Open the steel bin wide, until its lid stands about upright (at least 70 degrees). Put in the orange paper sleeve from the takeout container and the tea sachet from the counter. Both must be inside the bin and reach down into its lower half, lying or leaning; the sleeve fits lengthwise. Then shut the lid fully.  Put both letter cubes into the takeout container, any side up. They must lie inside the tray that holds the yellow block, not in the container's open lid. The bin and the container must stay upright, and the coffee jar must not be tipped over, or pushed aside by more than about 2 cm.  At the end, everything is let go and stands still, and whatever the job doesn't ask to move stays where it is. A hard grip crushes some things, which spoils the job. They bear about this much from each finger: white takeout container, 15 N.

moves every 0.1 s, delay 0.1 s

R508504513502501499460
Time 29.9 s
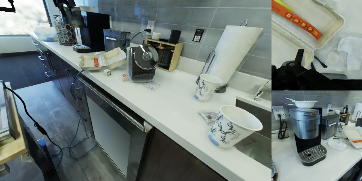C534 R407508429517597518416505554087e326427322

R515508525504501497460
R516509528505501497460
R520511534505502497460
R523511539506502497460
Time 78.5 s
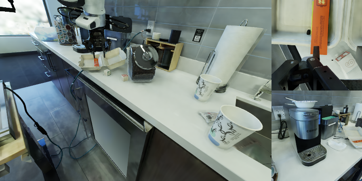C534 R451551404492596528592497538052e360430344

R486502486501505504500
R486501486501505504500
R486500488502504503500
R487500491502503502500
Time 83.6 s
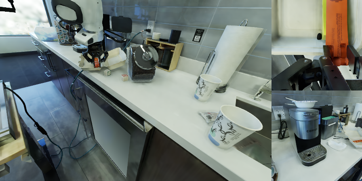C534 R446565404489595530594500534027e365432347

R498464497
R496452496
R496444495
R496455495
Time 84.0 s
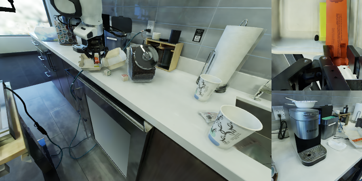C534 R447558405491595531594498535027e361431345

R496469494
R496484494498501502490
R496494493497501503490
R497498495498501502490
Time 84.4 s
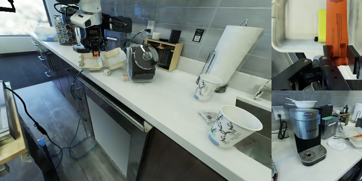C534 R446548404490595531594498535027e356429342

R499498498
R500497500
R501497501
R501498501
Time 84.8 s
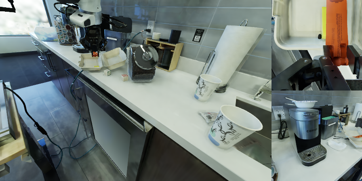C534 R445549403489595530594500534027e356429342

hold
hold
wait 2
R503487509503496497490
R507473519506493494490
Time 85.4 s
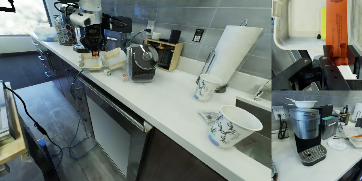C534 R446548403489595530594500534027e356429342

R513455531510489489490
R515443540514486486490
R517436546516485484490
R517435547516484483490
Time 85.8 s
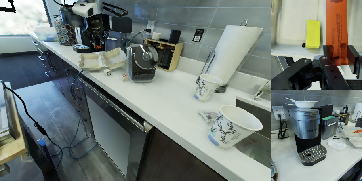C534 R450536411496593536590487542027e353428341

R519437548515484481490
R520440549514484480490
R522442551513485479490
R524444553512485479490
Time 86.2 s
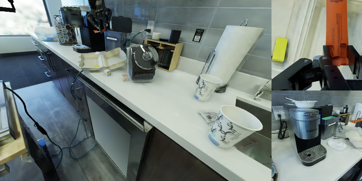C534 R455515424505587549578466553027e349427340

R526445555510486478490
R528446556509487477490
R531451560507487477490
R534457564505487477490
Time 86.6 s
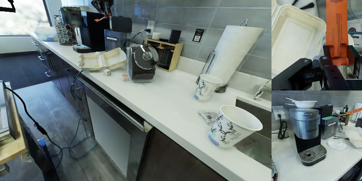C534 R460497438516580557560446559027e349427341

R534470563502489479490
R534482559499491480490
R533490556497493481490
R528496544498495486490
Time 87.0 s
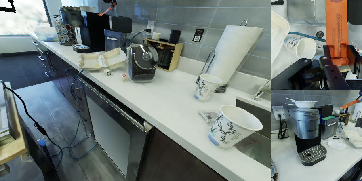C534 R466485454525576561542435564027e353429346

R526499545498495486490
R525500547498495486490
R524499552498495484490
R520501545499497487490
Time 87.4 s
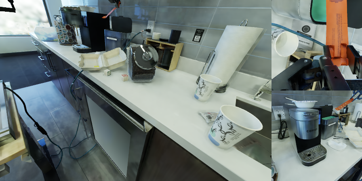C534 R471483464532574559529433569027e359431352

R518506547498497487490
R518509549498496487490
R518511553497495485490
R516510545499497488490
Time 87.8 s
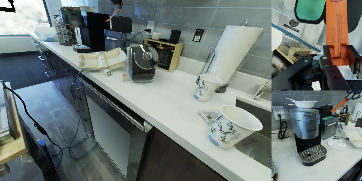C534 R473483476538572557517433573027e363434358

R515517545497495489490
R515523544496494489490
R515527546495492488490
R514522538497494490490
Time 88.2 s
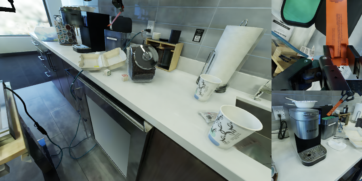C534 R475487487542571556506436577027e367439365

R512529535496492491490
R510534532494490492490
R509540532493487491490
R506545531492485492490
